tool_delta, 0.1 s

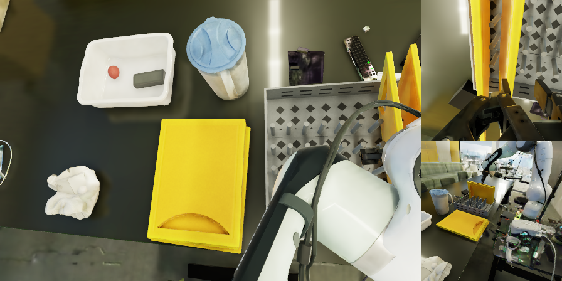R 227 567 115, 26 93 26, -97 26 3, 35. Camera 906, -23 94 26, 97 24 0

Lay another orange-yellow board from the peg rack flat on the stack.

R498493513496501501501
